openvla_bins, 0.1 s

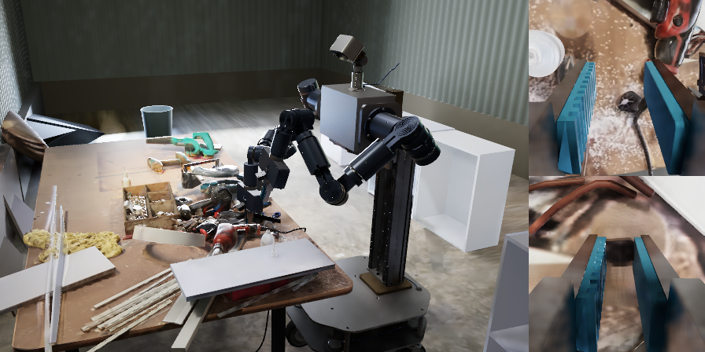R -65 200 1988, -5 94 32, -44 -31 84, 13. L 0 75 1743, -25 86 45, -34 -51 79, 23. Camera 881, 0 -94 -34

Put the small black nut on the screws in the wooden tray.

128 128 128 128 128 128 14 128 128 128 128 128 128 61
